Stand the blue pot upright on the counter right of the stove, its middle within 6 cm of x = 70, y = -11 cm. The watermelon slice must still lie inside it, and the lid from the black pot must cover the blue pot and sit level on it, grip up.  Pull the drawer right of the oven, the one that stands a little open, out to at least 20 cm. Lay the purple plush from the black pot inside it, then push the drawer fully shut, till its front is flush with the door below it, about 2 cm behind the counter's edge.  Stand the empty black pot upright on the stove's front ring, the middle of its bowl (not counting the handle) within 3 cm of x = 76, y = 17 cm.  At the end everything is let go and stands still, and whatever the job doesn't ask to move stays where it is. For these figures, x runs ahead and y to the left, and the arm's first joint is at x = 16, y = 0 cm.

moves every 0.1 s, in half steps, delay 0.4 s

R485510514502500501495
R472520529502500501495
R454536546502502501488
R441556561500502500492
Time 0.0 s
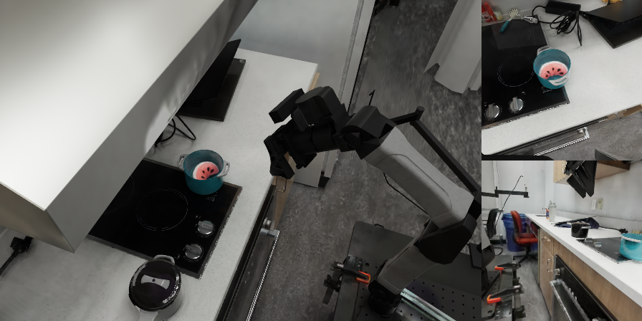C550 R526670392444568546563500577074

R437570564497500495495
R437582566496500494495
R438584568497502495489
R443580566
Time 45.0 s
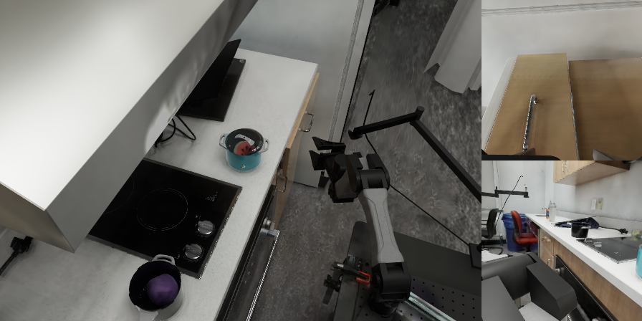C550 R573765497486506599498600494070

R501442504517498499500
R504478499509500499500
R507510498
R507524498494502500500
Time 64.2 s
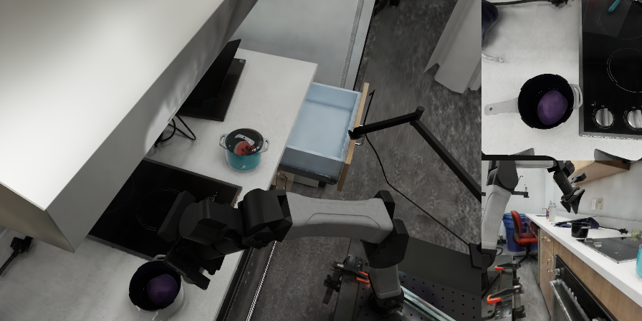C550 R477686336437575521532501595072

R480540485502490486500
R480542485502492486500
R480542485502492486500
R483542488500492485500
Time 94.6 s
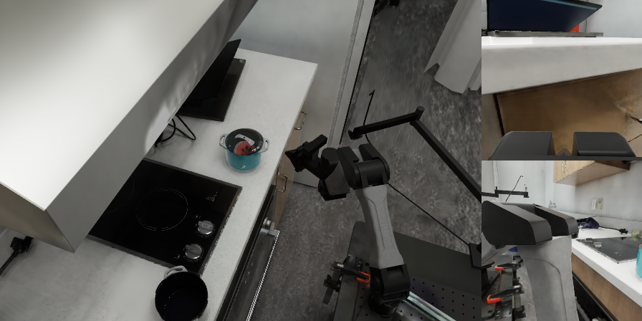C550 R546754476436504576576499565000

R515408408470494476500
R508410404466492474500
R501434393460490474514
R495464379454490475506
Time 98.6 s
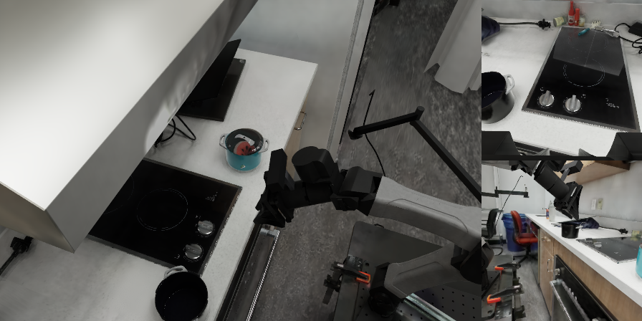C550 R510690368416552514517500599035

R424496455506460506500
R429498460506462508500
R433502460506464508506
R440504464504466506506
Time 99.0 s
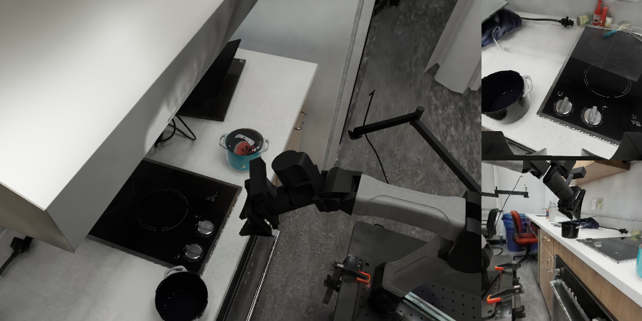C550 R501691362415553501501500600042

R442502465504468506505
R447500468504472506500
R466506476504480506500
R469506479503482503500
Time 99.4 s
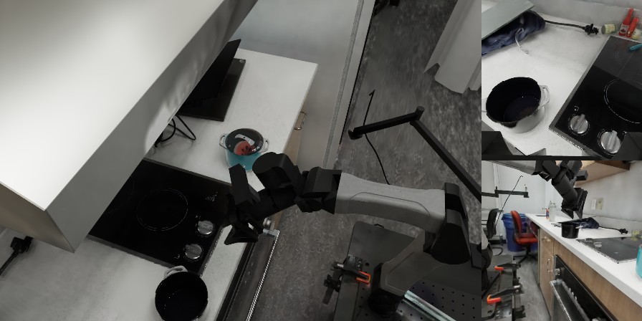C550 R491691356415551487484499599046

R472508483503484503500
R469508484503486503500
R474514483504486501500
R474512483504486501500
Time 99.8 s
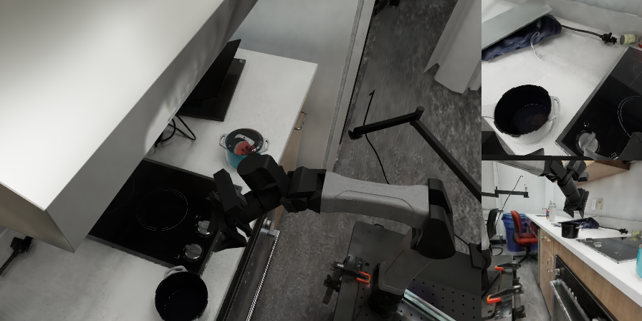C550 R485690352416549477473498596048

R473510485504486501500
R475510486502488501500
R481514488502490501500
R489516490501492498500
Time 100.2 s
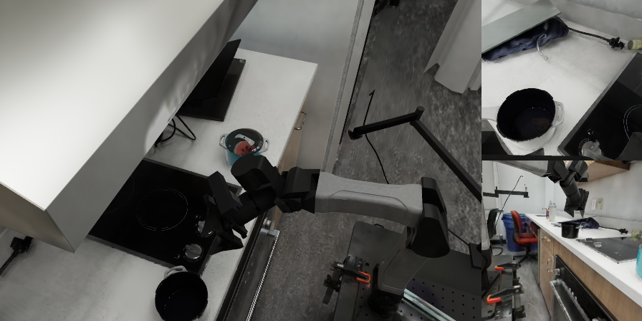C550 R482689350417549473467497594048

R492516493
R491516495
R491518495
R493518496
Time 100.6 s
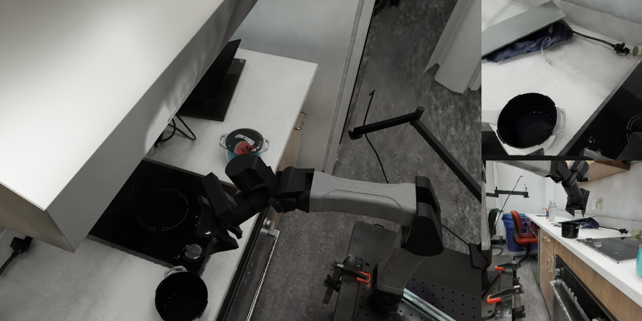C550 R480689348417547470464496593048

R493516496
R495510496
hold
hold
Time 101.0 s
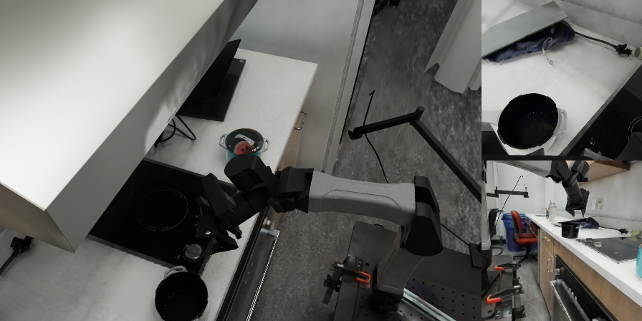C550 R479689348418548469462496593048

hold
hold
R482506492
R463512484499502502500
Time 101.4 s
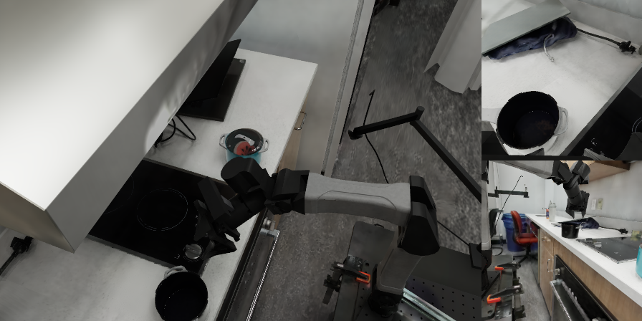C550 R478691348419549468461496592048

R445518476499504502500
R436518477499508504500
R435516487501512504500
R434514496501516504500
R444520503501516503500
R453524508501516498500
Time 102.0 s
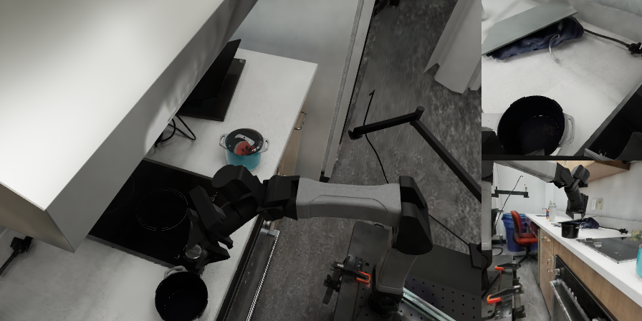C550 R474694343420549464457497590048

R471518512501514498500
R478518516501514498500
R482516515501512498500
R483518513501512496500
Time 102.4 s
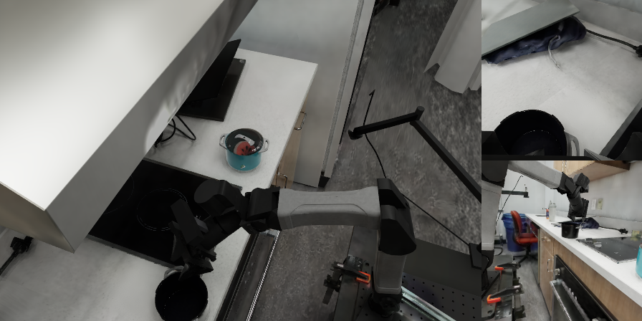C550 R465699338420549464458497591048

R486518512501510496500
R488516511501510496500
R490512511501510496500
R487514513501510496500
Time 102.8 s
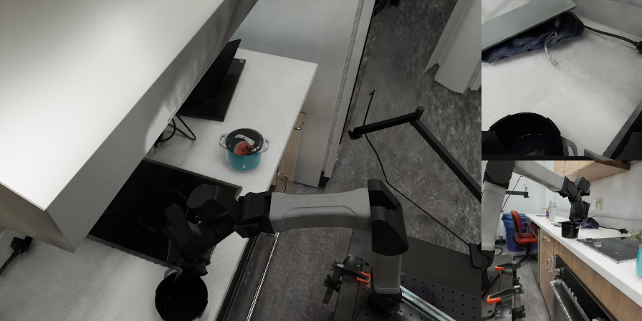C550 R462702339420550466459498591048

R487516513499510496500
R489518513499510496500
R492512512501510496500
R494506513501510498500
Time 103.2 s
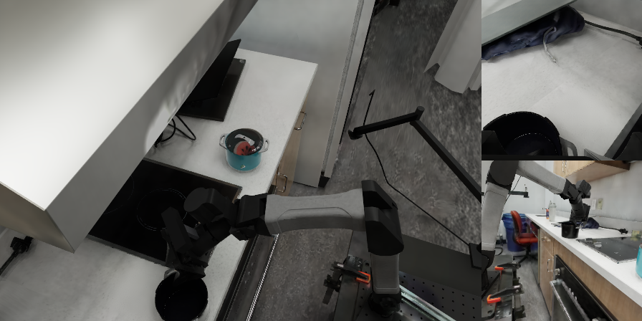C550 R461704338421551466459499591048

R494500513501510498500
R494500513501510498500
R494500513501510498500
R496504511501510498500
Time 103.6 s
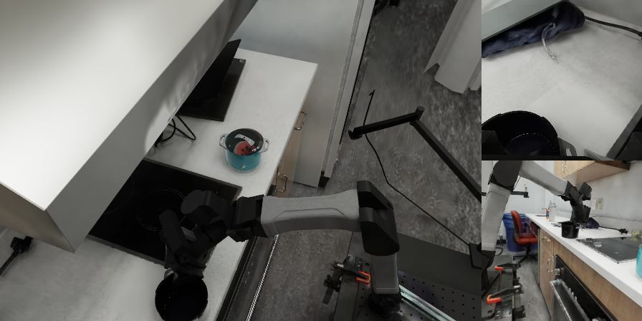C550 R461707338422552465459500591048

R497506510501508498500
R498506508501506498500
R499504504
hold
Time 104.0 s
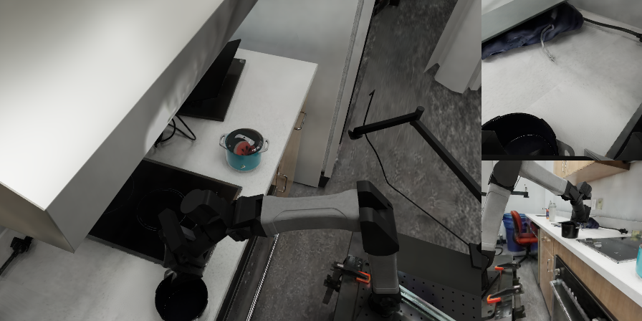C550 R460706339422552466461500592048

hold
hold
hold
R501498498500498500460
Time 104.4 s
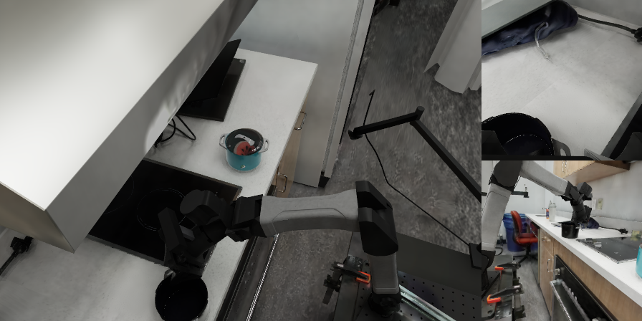C550 R460707340421553469464500593048

R500498500500498500460
R501498498500498500465
R502500501500498500479
R502498501500500500479
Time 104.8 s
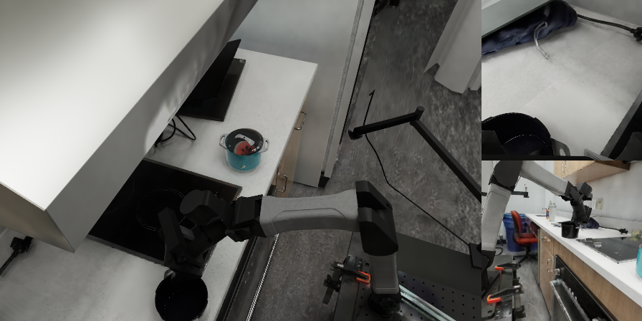C550 R460707340421553469464500593041

R502500501500500500479
hold
hold
hold
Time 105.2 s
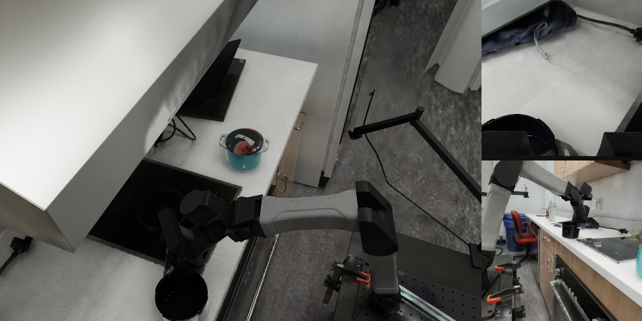C550 R460707340421553470464500593021

hold
R506474502502500507490
R510446503503500511490
R512418521503504518490
R516392537505508525490
R509392562505516525490
R503404589503524522490
R495428606503530518490
R496448583500524513490
R494458578501524511490
R487462580499526510490
R482466595499530508490
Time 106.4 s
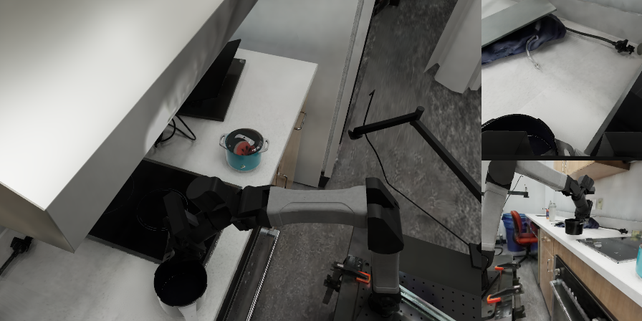C550 R460699348416548475470497595021

R483478585498526506490
R486492590497528503490
R488500589497530501490
R485498598497532503490
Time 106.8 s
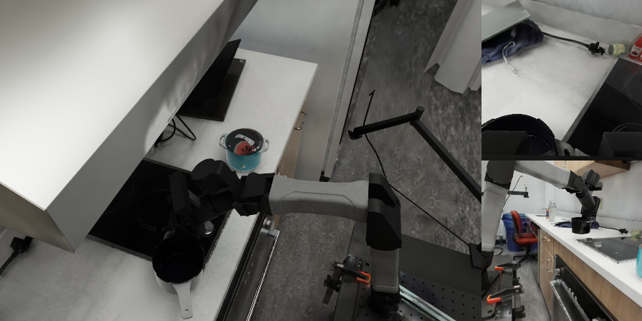C550 R459695359412546485480495598021

R488492582497528503490
R489490587497528503490
R486488590497530503490
R485490600497532503490
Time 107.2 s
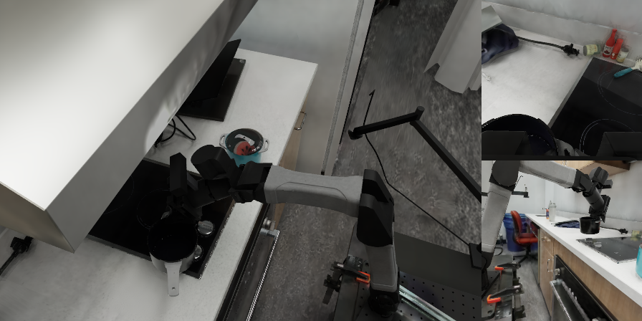C550 R457694371411545495492495600021

R494498584496528501490
R500510586494526498490
R499516588493526496490
R495518589493526496490
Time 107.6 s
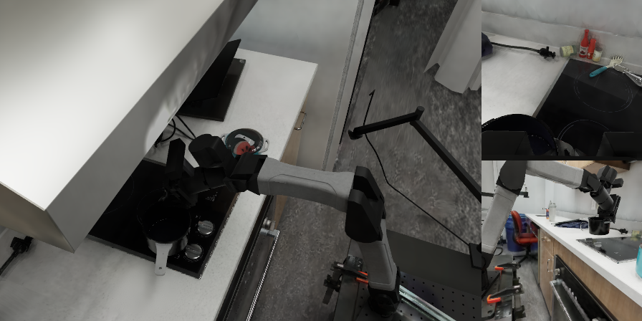C550 R454693384410543506505495600021

R498532585492522491490
R503542575491518489490
R504542558491512489490
R507544544491510489490
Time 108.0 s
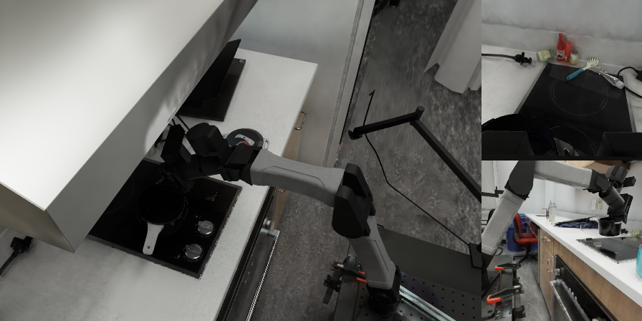C550 R451693396410541516516495599021

R508540534490506491490
R508534528492506491490
R508530526492504493490
R509524524494504494490
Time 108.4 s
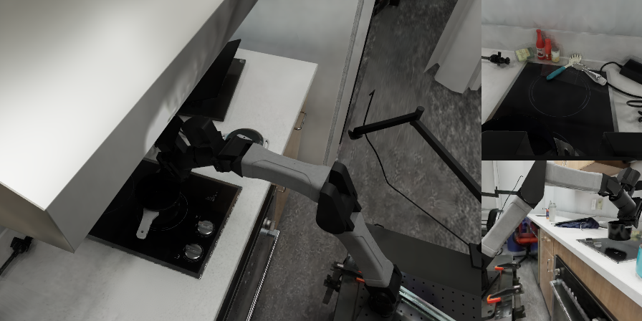C550 R449697407413544522522496597021

R510522520494504494490
R510524516494502494490
R508524513494502494490
R507528511494502494490
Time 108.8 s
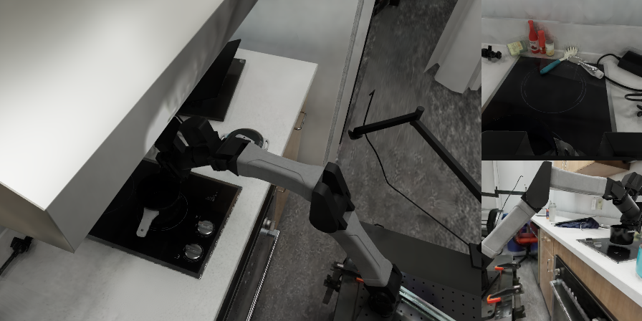C550 R448701410414546522524497597021

R509524511494502494490
R510518509494502494490
R510514509495502496490
R511514510495502496490
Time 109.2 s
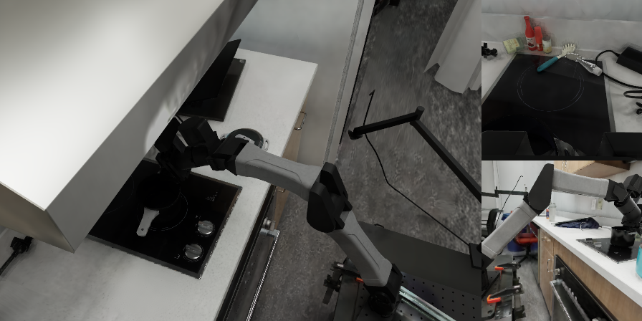C550 R448703411415548523524497597021

R512514508495502496490
R512514508495502496490
R510514507495502496490
R510512503495500496490
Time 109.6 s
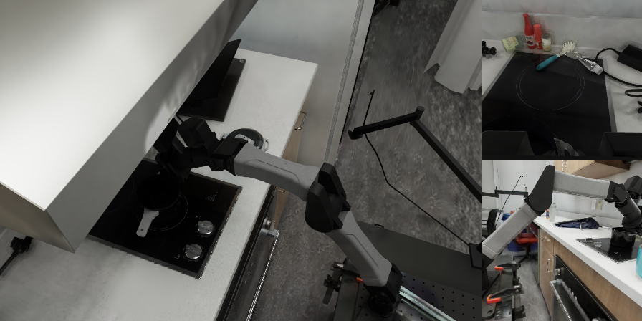C550 R448704411415548522524498597021

R506512500
R504512495
R502510494
R502510494
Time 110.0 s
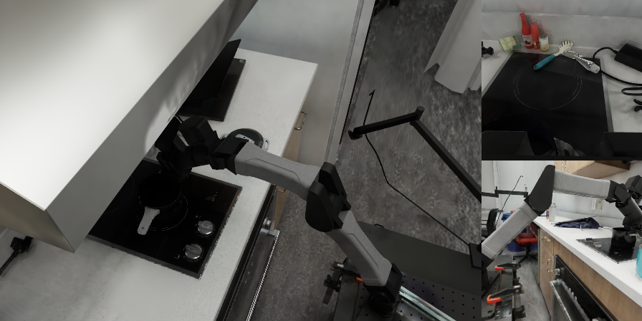C550 R449704413416549523526498597021

R502510494
R502510494
R501508496
R501508496499500497520
R501508496499500497520
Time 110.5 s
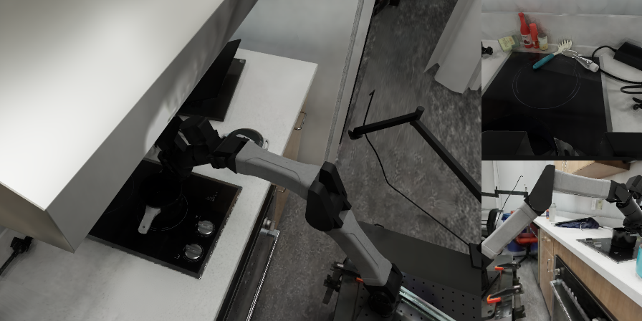C550 R449705413416549523526499597021

R501508496499500497519
R499504497
R494496500
R494494500
R495492503
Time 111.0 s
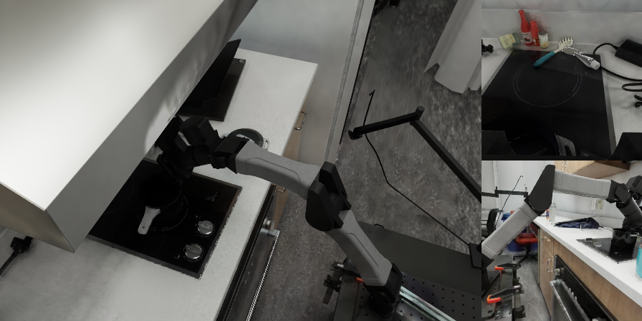C550 R450706413417551522525500597040

R499466502504500508500
R503440499507500511500
R514408494510500514500
R525376489513500519500
R552364483510500516508
R574358478508500513508
R591364477506500508505
R576396485506500506500
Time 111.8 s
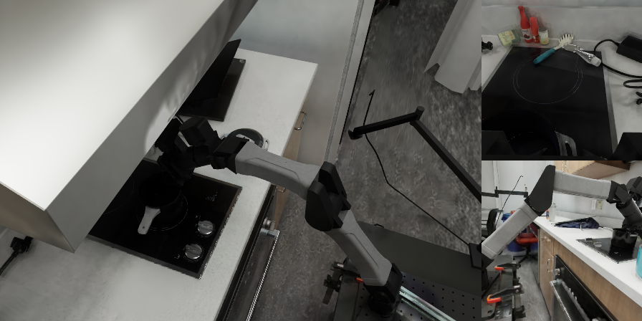C550 R450706412417551522525500597040

R580420486504500501506
R581442482501500496507
R585452479499498491500
R580442480500498494500
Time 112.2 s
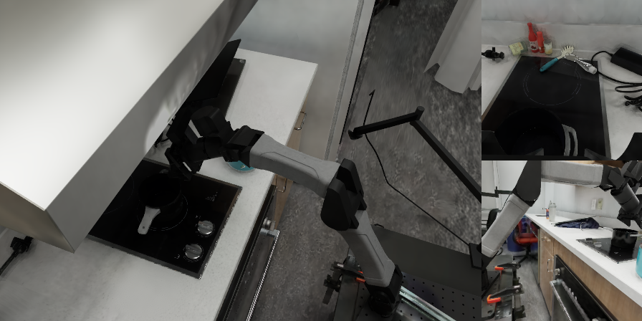C550 R458693409415548523525500597049

R564440483
R559442481
R554448482504498501500
R551452485
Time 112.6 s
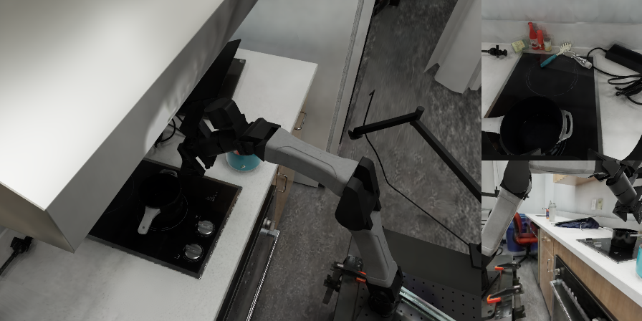C550 R467689408417551522526500597056

R546450488504500501500
R544450487
R542450486504498501500
R542450486
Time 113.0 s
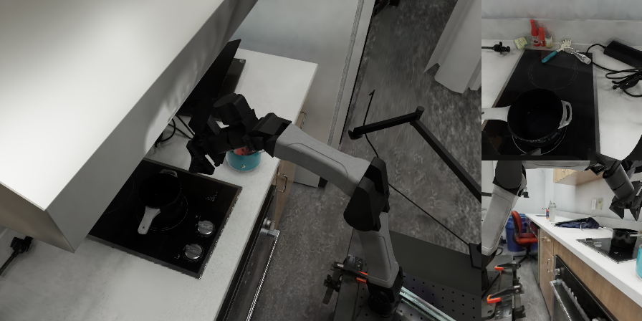C550 R473686407418553521526501597056

R544448489
R538446491507500504500
R533446490506500506500
R526450490506500506500
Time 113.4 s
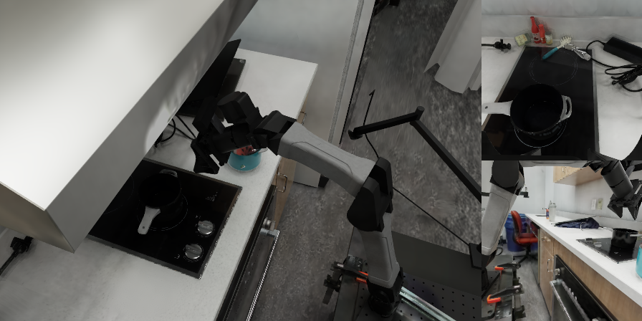C550 R476685406419555521526502597056

R524454491506500506500
R524456491507500504500
R524456491507500504500
R521458492506500506500
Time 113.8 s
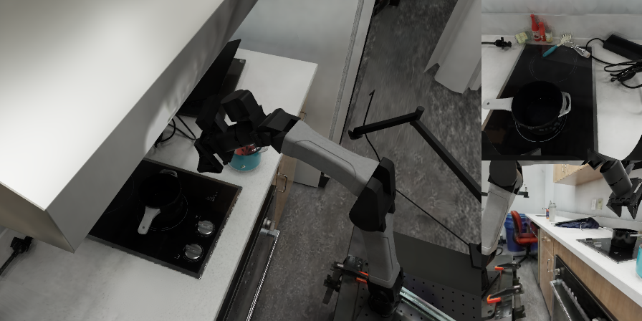C550 R478684406420556520526502597056

R516468497505500504500
R508486502
R499506504
R495512503
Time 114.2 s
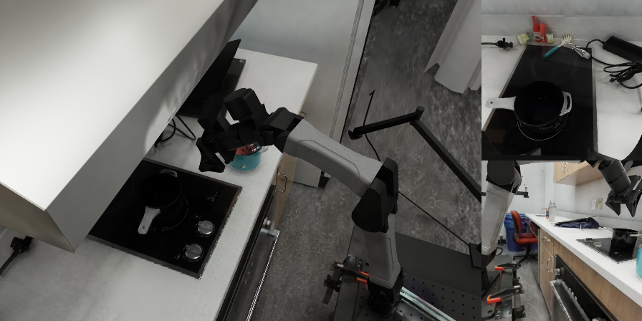C550 R479681405419555521525501597056

R493510502
R492508504
R492508504
R492508504
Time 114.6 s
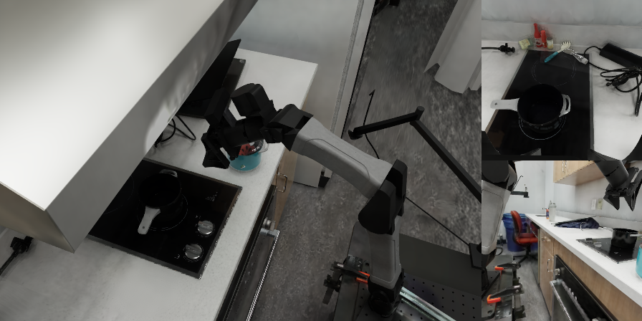C550 R482677404418553522526499597056

R492506504
R492506504
R495502503
hold
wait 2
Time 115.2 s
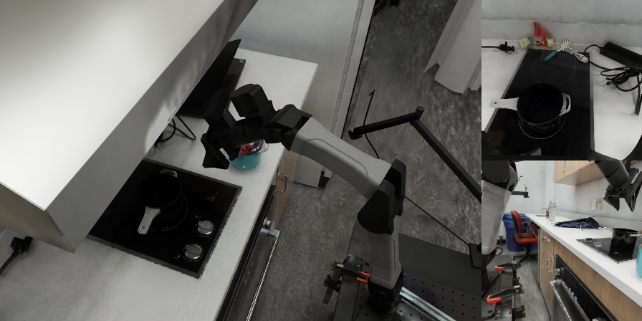C550 R481678405418554522526500597056

hold
hold
hold
hold
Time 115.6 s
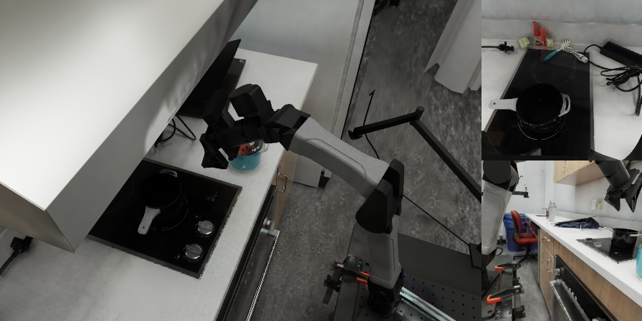C550 R481678405418554522526500597056

hold
hold
hold
hold
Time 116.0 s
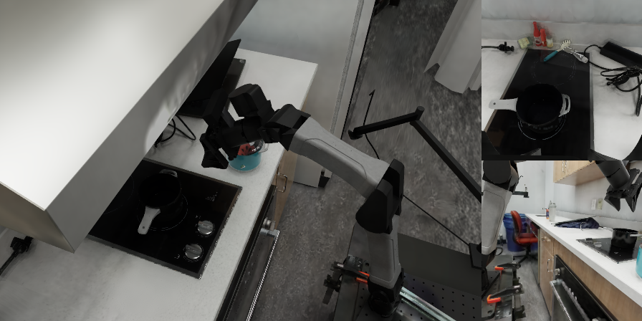C550 R481678405418554522526500597056

hold
hold
hold
hold
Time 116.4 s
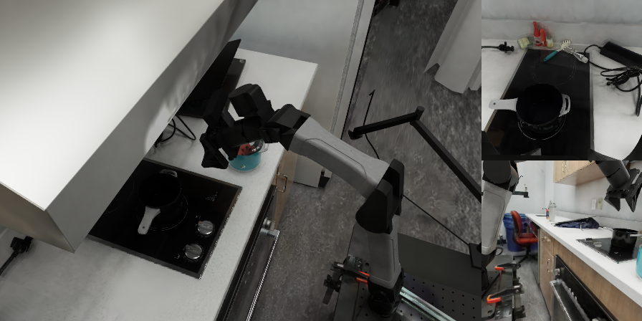C550 R481678405418554522526500597056

hold
hold
hold
hold
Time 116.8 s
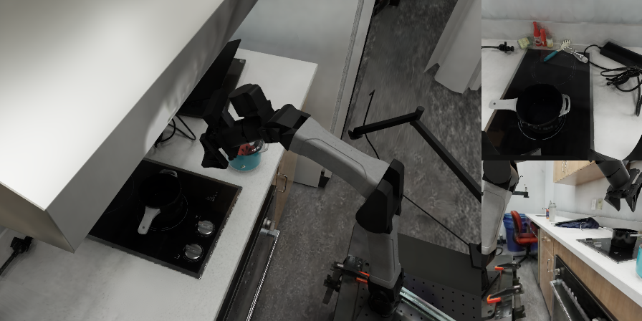C550 R481678405418554522526500597056

done
